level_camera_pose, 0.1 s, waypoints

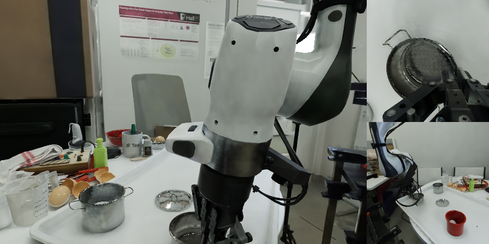R 46 272 317, -11 98 18, 45 21 -87, 9. Camera 323, 0 20 98, 100 -1 0
R511568329489598518545521413009

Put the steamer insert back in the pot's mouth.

R504553332490598519546521414000
